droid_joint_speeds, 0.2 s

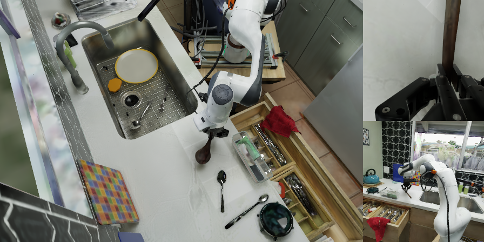R joints -16 25 -1 -89 1 114 3, 651 -201 311, -1 1 -100, 38 93 0, 14. Camera 1115 -334 1382, -45 0 -89, -1 100 0

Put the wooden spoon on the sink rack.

[0.00, 0.00, 0.01, 0.01, 0.00, 0.00, 0.00, 1.00]
